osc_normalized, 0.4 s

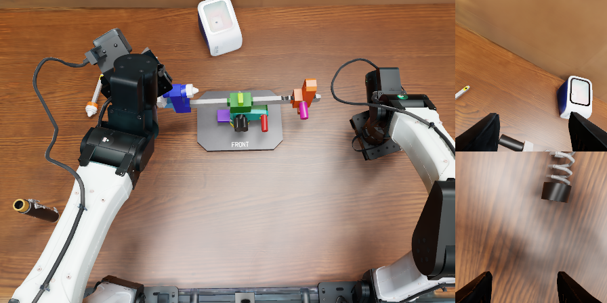R 343 -287 58, 12 -16 -98, -96 -27 -8, 48. L 426 200 284, 88 17 -45, 34 -89 31, 52. Camera 49 44 896, 31 -1 -95, -2 -100 0

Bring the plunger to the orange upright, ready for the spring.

[-0.008, -0.140, 0.070, -0.332, -0.026, -0.168, 0.01, -0.050, 0.267, -0.115, 0.215, 0.296, -0.248, -0.06]
